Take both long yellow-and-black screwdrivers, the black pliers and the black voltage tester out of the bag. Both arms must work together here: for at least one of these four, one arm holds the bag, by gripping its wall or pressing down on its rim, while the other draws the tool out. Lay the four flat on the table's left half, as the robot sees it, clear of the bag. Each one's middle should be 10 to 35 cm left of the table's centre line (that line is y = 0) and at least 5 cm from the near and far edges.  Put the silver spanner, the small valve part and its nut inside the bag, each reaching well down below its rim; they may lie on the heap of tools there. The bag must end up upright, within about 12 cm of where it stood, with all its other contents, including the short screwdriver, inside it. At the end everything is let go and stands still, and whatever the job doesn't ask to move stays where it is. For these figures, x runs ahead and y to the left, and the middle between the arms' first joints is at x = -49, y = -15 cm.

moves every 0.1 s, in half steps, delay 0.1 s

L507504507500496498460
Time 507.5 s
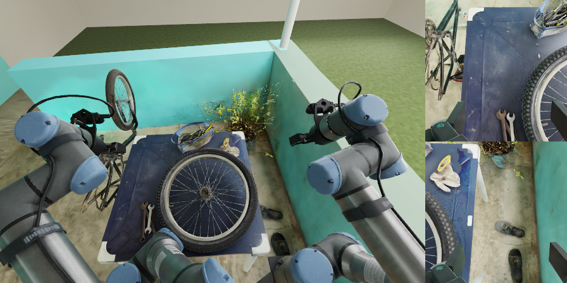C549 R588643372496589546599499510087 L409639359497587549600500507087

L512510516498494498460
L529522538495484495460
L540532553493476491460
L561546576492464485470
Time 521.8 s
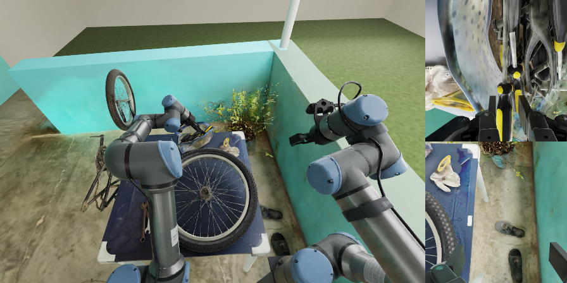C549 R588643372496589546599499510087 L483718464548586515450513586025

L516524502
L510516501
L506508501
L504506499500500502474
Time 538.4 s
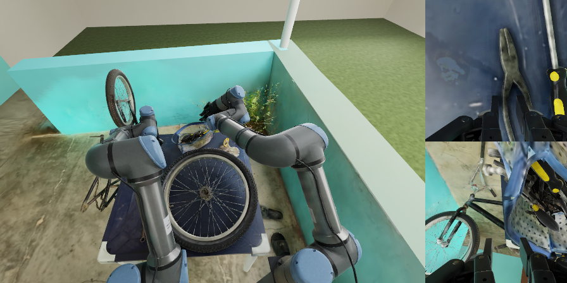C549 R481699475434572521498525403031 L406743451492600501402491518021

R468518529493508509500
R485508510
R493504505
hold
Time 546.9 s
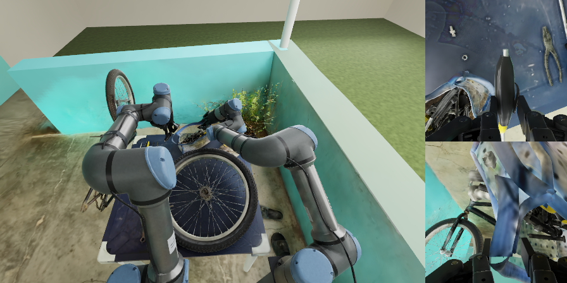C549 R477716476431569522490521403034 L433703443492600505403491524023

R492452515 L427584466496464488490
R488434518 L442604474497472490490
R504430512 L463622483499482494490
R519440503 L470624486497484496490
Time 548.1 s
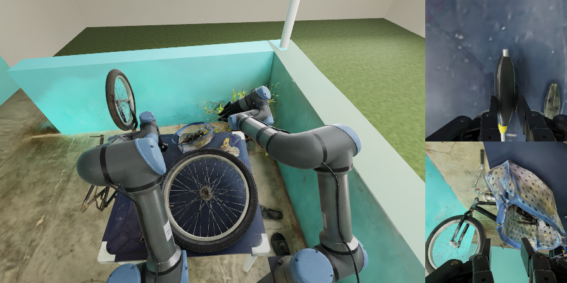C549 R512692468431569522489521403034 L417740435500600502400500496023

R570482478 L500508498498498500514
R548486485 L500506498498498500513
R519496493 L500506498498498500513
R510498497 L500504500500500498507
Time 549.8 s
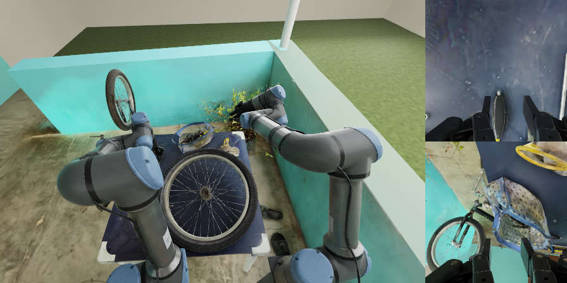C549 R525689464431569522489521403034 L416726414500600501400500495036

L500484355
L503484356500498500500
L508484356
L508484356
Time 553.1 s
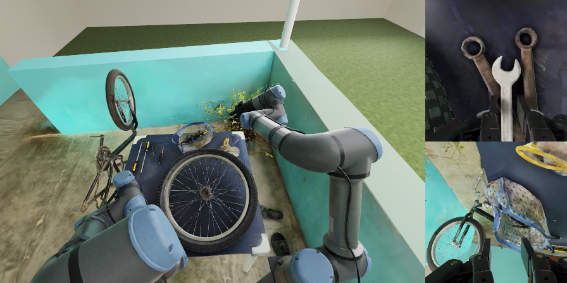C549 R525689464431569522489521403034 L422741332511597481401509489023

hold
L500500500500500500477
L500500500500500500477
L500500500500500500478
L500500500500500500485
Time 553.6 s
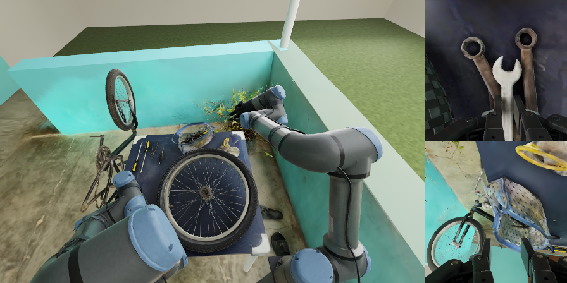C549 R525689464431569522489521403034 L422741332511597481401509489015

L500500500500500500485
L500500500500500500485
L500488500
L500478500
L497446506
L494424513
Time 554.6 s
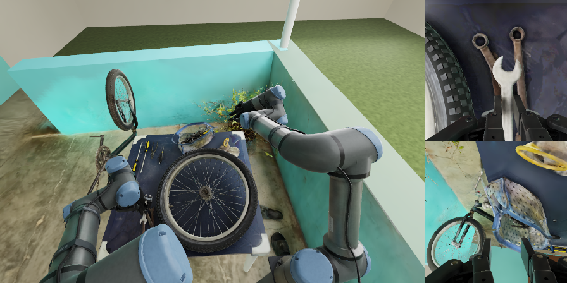C549 R525689464431569522489521403034 L420724337511597480401509489015

L492456632502524502490
L490454637503524504490
L499458639505526503490
L505462639505526503490
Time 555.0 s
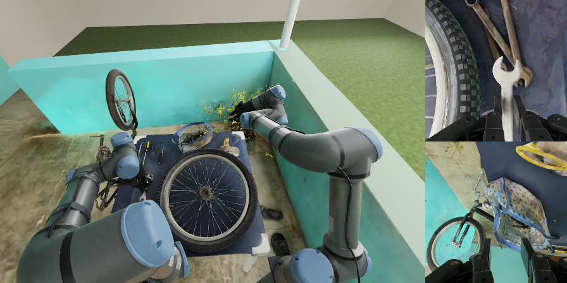C549 R525689464431569522489521403034 L418713362506598481400507504015

L521468636502528502490
L531472635503528504490
L548478629503530504490
L558482627505530503490
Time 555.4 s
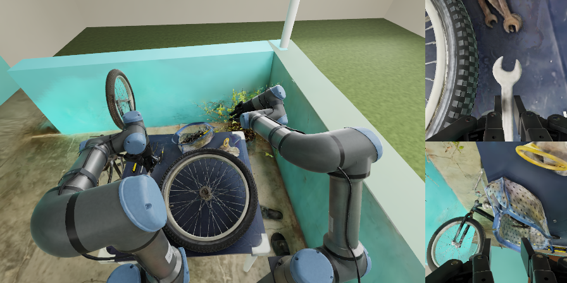C549 R525689464431569522489521403034 L421708387501598483403505522015

L571488623505532503490
L579490622505532503490
L587492621505534503490
L589492621505534503490
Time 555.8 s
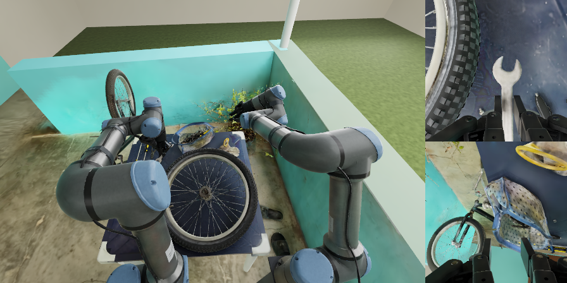C549 R525689464431569522489521403034 L432705407496599485408502539015

L589494621505534503490
L589494619503534504490
L587494619503534504490
L587494617505534503490
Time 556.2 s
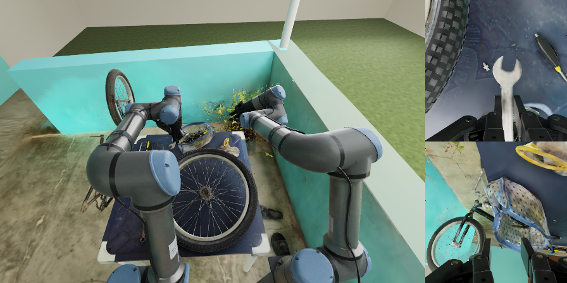C549 R525689464431569522489521403034 L450704433491599490420498560015

L575496603505528503490
L564496586503524504490
L544498557500516502490
L531498538502512502490
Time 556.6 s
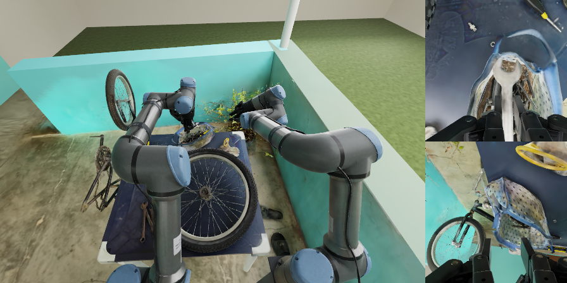C549 R525689464431569522489521403034 L463703451487599494431495572015

L514500514
L507500507
hold
hold
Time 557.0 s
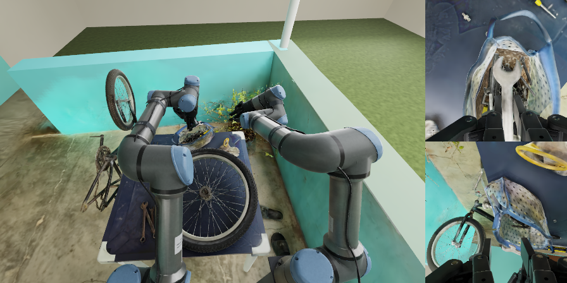C549 R525689464431569522489521403034 L465703454486599495434494575015

L502512502
L500522502
L498554502
L499578504
L495590507
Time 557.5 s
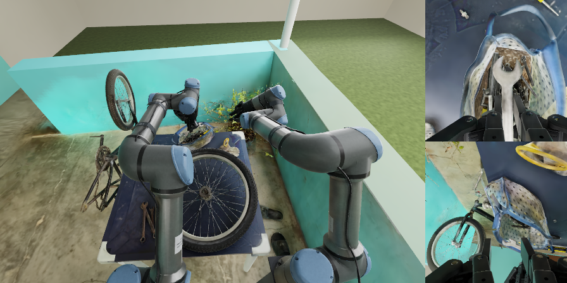C549 R525689464431569522489521403034 L465709454486599496434494575015

L493586509
L491564509
L493548507
L495530505
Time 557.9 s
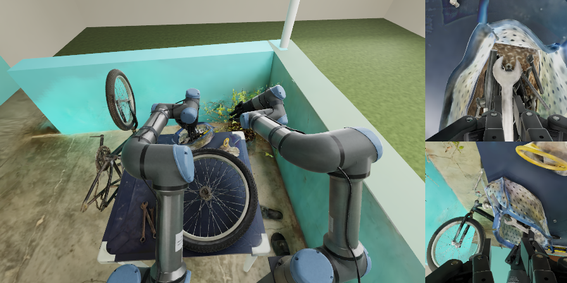C549 R525689464431569522489521403034 L464723456486599496434494575015

L497526505
L497516505
L496510503
L498504502498500500514
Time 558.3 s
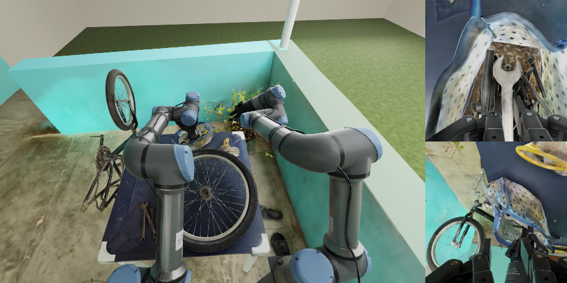C549 R525689464431569522489521403034 L464727457486599495434494575015

L498502500498500500506
L500502500500500500506
hold
hold
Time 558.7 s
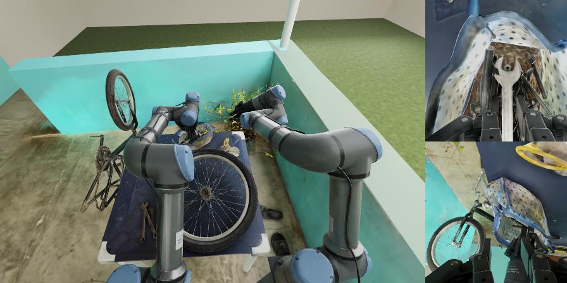C549 R525689464431569522489521403034 L464728457486599495434495575021

L500496500
hold
hold
hold
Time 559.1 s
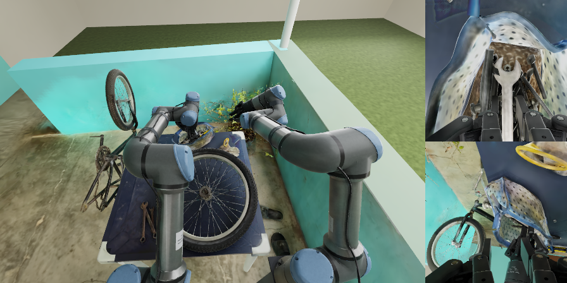C549 R525689464431569522489521403034 L464728457486599495434495575021

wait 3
L500488502
L502476502
L506442503
L513420504
L510404499498494498500
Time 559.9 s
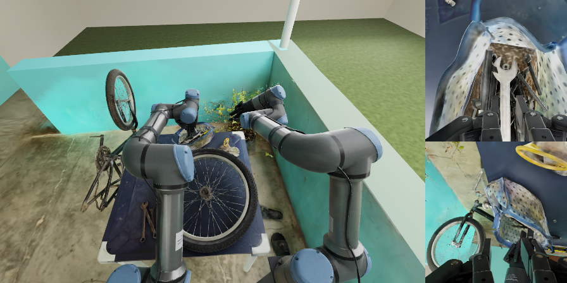C549 R525689464431569522489521403034 L464724457486599495434495575021

L505406489494488497500
L481430462487470496511
L462454445483456492511
L438486416474436489510
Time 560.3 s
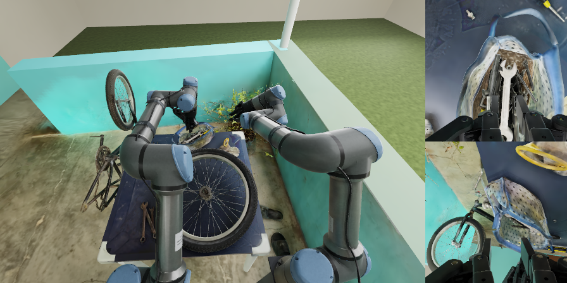C549 R525689464431569522489521403034 L463706453489599489426500567026

L426498403468426486500
L424512399464418487500
L431516407466416487500
L445526423466416487500
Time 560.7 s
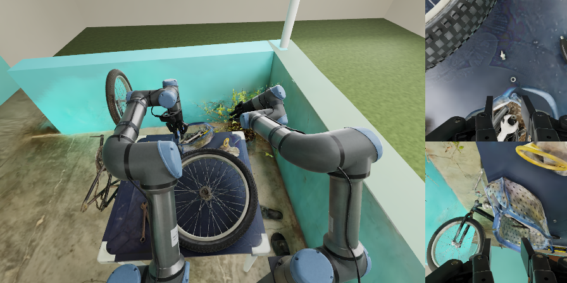C549 R525689464431569522489521403034 L450706436508595468404516524032

L453532434466416487500
L465540452464418487500
L472544459464418487500
L482546470466418485500
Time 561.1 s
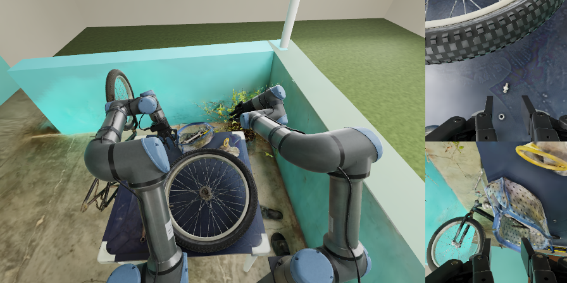C549 R525689464431569522489521403034 L442712425536584460408523468032

L484552474466416485500
L490552483466416487500
L492554489464418487500
L495556493464418487500
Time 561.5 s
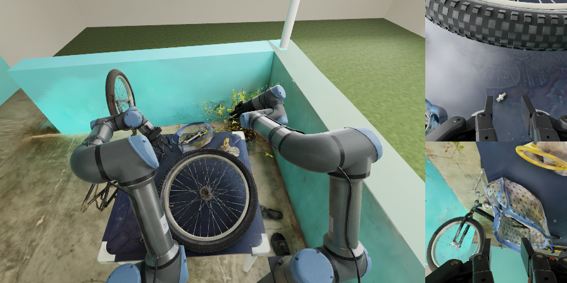C549 R525689464431569522489521403034 L439721420563572469441518421032

L495558497466418485500
L498548498472434490500
L500536498479450491500
L500516498490476497500
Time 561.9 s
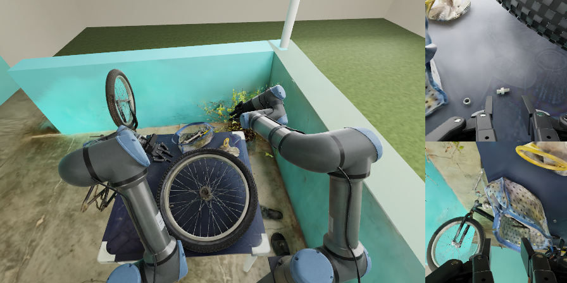C549 R525689464431569522489521403034 L439731419578561490485503401032

L500508498496490499500
hold
hold
hold
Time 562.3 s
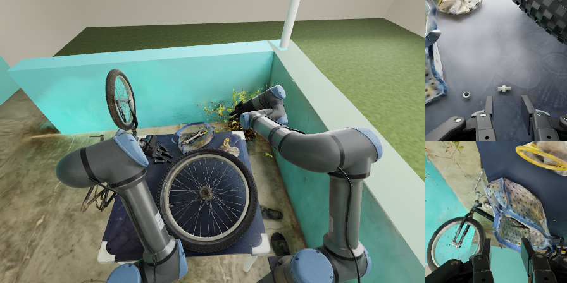C549 R525689464431569522489521403034 L439733419579561494492500400032

L512508498
L520516499
L542532496500498498500
L554542495
L553540493
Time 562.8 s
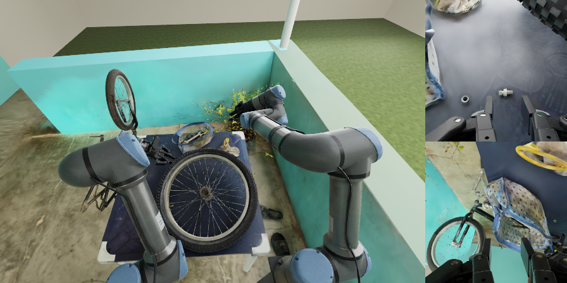C549 R525689464431569522489521403034 L442735419579561494492500400032

L540532495500498500500
L526522496
L522518497
L514512498
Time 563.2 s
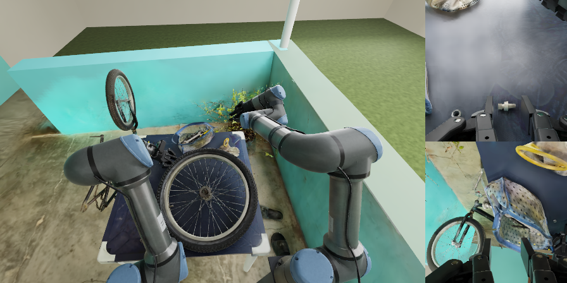C549 R525689464431569522489521403034 L450741418580560495494501400032

L510510499
L504506499
L504504499
hold
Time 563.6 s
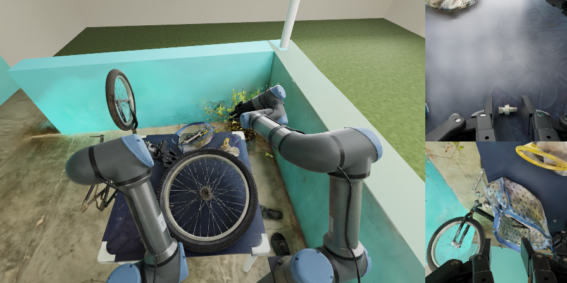C549 R525689464431569522489521403034 L452742418580560495494501400032

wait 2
L500502500498500500468
L500502500498500500468
L500500500500500500469
L500500500500500500480
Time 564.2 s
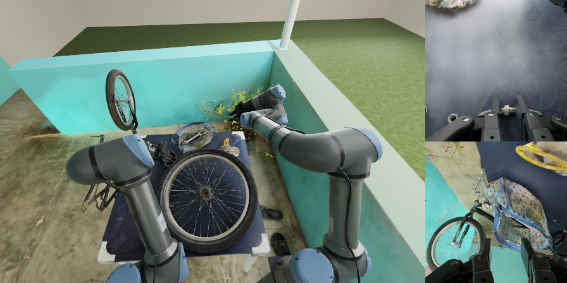C549 R525689464431569522489521403034 L452742418580560495494499400020

L500500500500500500480
L500500500500500500480
hold
L490492499
L482482500
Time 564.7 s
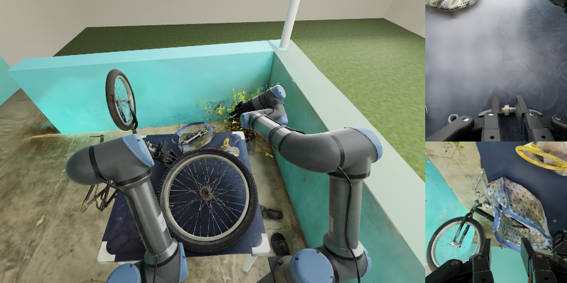C549 R525689464431569522489521403034 L452742418580560495494500400020

L470456504501494508490
L465436511502488514490
L488416516503470536490
L513408522503458552490
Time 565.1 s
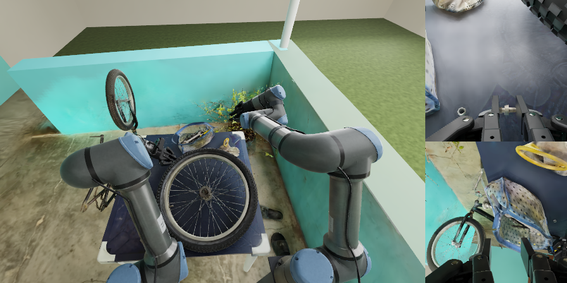C549 R525689464431569522489521403034 L447735419576565499499500400020

L546402528503446566490
L553404533504442570490
L560414552504440570490
L556418573504442570490
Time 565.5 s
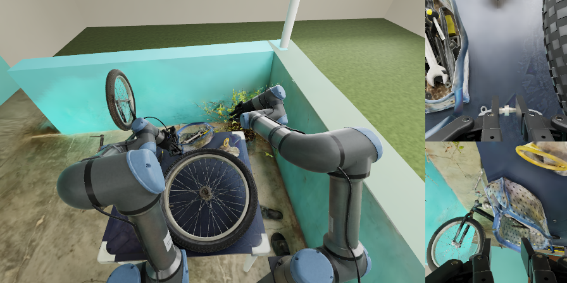C549 R525689464431569522489521403034 L454718424540589520531508405020

L549438606502450560490
L541456622503456554490
L528478619501466540490
L525484606503472534490
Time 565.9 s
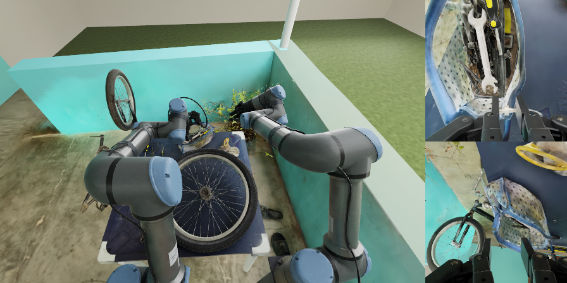C549 R525689464431569522489521403034 L462708441500596528551524417020

L514492575501482520490
L511494551500488514490
L503498520499496506490
L503498508
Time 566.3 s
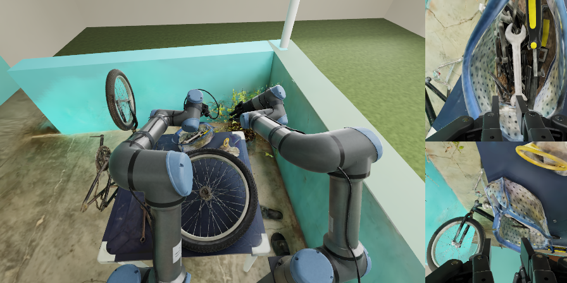C549 R525689464431569522489521403034 L465705457479594527557534425020

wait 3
L498510502
L497520506
L490548514
L483570521
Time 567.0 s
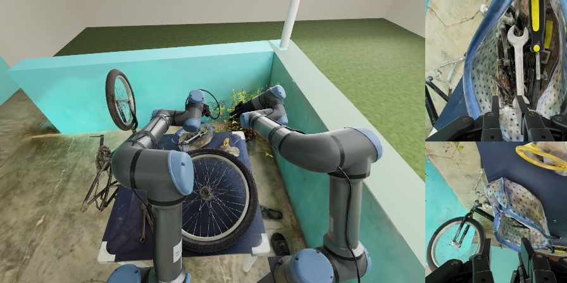C549 R525689464431569522489521403034 L465707458479594527557534425020

L481580521
L483576521
L486558514
L487544512
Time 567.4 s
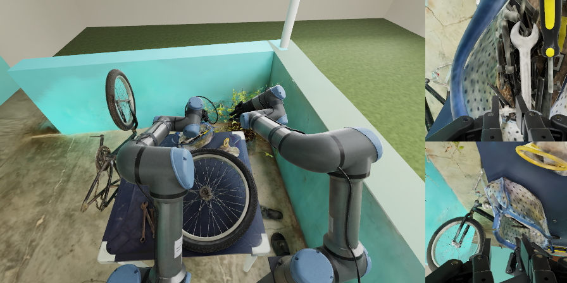C549 R525689464431569522489521403034 L462720461479594527557534425020

L491528507
L493526505
L495516505
L494512503
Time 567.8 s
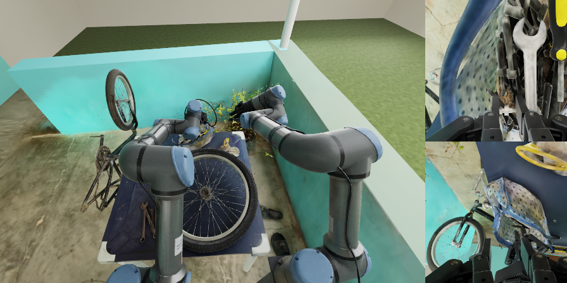C549 R525689464431569522489521403034 L461725463479594527557534425020

L496508503500498498514
L496504503500498498507
L498504500500498500507
L496504501
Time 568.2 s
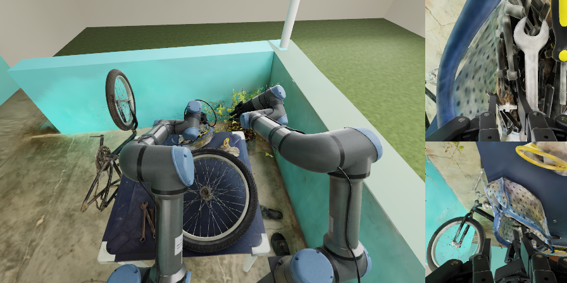C549 R525689464431569522489521403034 L461726463479594527558534426025

L498504500
hold
hold
hold
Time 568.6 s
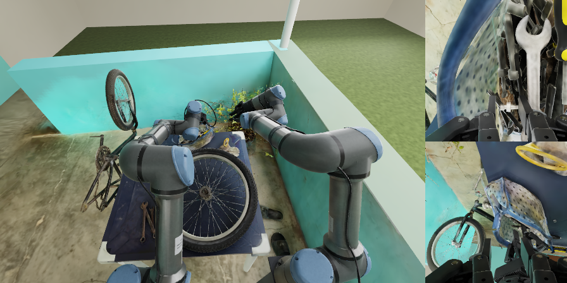C549 R525689464431569522489521403034 L461726463479594527558534426026

hold
L503488495
L505476493
L512442484
L517416477
L513400464503502495494
L506402455503502492494
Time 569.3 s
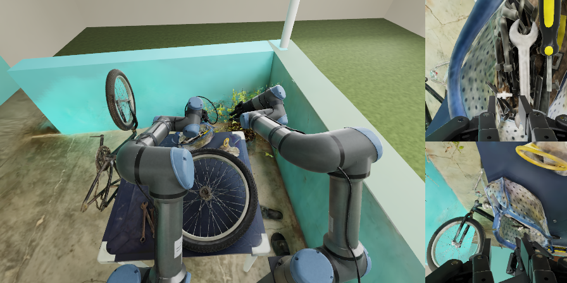C549 R525689464431569522489521403034 L463717460479594526558534426026

L483434432505502479494
L461464419508502471500
L435496396512504458500
L424506385514506452500
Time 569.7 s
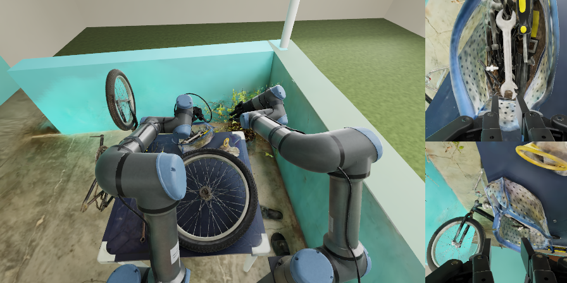C549 R525689464431569522489521403034 L459707447493595530561528426020

L423522392513506450500
L431530407513504450500
L447554439512504452500
L458570461512504454500
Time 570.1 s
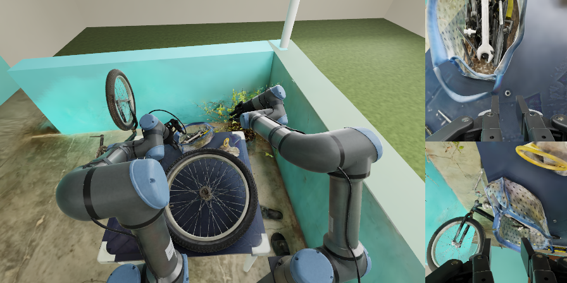C549 R525689464431569522489521403034 L447712428524590537565513425020

L477582493511504462500
L487582508508504469500
L496562517505502479500
L498544514504502485500
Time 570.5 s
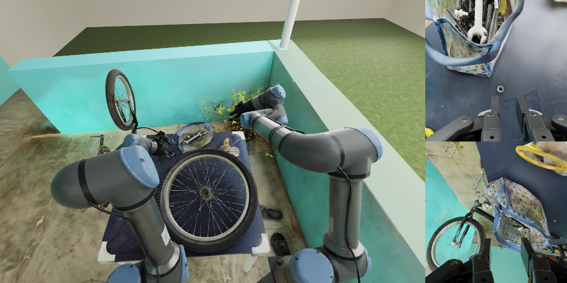C549 R525689464431569522489521403034 L443727426545579541565502424020

L499518508503500494500
L496508503
L496498501
hold
